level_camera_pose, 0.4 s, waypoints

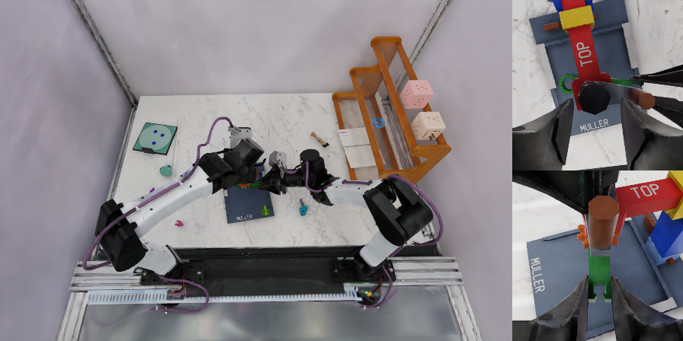R 9 843 435, -96 24 13, 13 0 99, 20. L -50 772 436, 9 75 65, 100 -6 -8, 43. Camera 953, -1 87 50, 100 1 0
R502711359404524513513500599020 L488693359509575565600494492043

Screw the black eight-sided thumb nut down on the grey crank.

R502711359404523513513499599000 L487692361483573566595495530043
